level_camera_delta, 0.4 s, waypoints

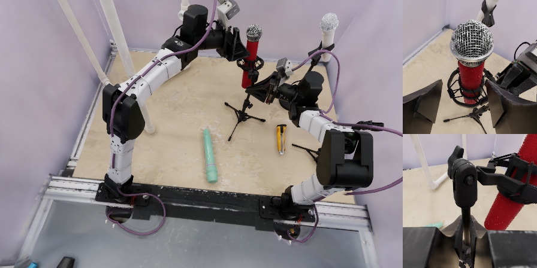R 185 639 517, -93 1 37, 37 1 93, 10. L 147 535 608, 94 15 31, 34 -26 -91, 66. Camera 869, 2 89 46, 100 -2 0

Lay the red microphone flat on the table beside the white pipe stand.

R500500500500500500490 L536509501499500502484
